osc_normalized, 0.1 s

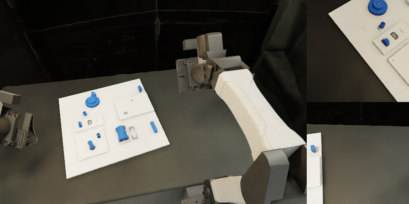R 331 -252 204, 71 0 -71, 0 -100 0, 74. L 278 314 132, 54 -30 -78, -46 -89 2, 74. Camera -123 -30 716, 63 -12 -77, -18 -98 0

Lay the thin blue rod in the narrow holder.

[0.000, 0.000, 0.000, 0.000, 0.000, 0.000, -1.00, 0.000, 0.000, 0.003, -0.006, -0.002, 0.003, -1.00]
